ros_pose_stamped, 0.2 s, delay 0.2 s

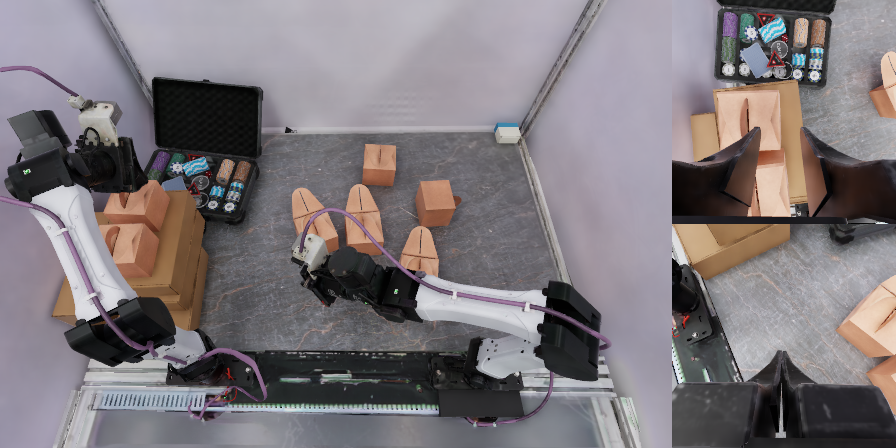R 154 81 188, 36 81 -47, 91 -42 -3, 0. L 318 424 342, 73 -5 -68, -7 -100 0, 40. Camera -139 -8 952, 50 3 -87, 2 -100 -2
right_pose: {position: {x: 0.1542, y: 0.0806, z: 0.1878}, orientation: {x: -0.727, y: -0.454, z: -0.426, w: 0.289}}
right_gripper: {position: 0.0000}
left_pose: {position: {x: 0.3184, y: 0.4241, z: 0.3422}, orientation: {x: 0.915, y: -0.030, z: 0.401, w: 0.015}}
left_gripper: {position: 0.0396}

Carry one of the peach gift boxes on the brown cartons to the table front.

right_pose: {position: {x: 0.1547, y: 0.0783, z: 0.1887}, orientation: {x: -0.723, y: -0.459, z: -0.434, w: 0.279}}
left_pose: {position: {x: 0.3106, y: 0.4509, z: 0.3455}, orientation: {x: 0.924, y: -0.023, z: 0.381, w: 0.016}}
left_gripper: {position: 0.0402}
